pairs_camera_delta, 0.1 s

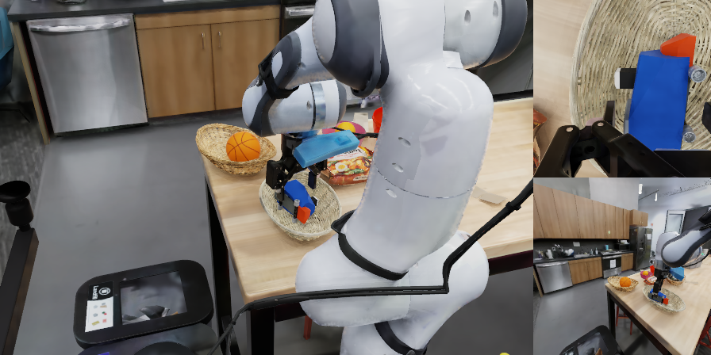R 66 35 1133, 0 82 57, -85 31 -44, 82. Camera 721, 0 -83 -56

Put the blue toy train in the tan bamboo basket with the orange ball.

position x=+4 y=+7 z=+6 rotation rx=-0.4 ry=-0.8 rz=-0.6 grip=-10
